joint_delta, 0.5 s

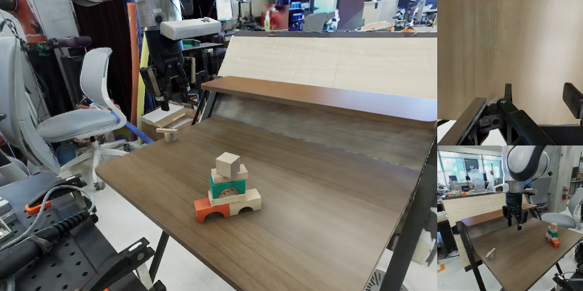R joints -3 28 16 -113 -13 139 -78, 598 136 153, 0 -1 -100, -99 -17 0, 61. Camera 288 -391 334, 56 69 -45, 74 -66 -9

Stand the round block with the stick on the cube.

R549600509593462499473499
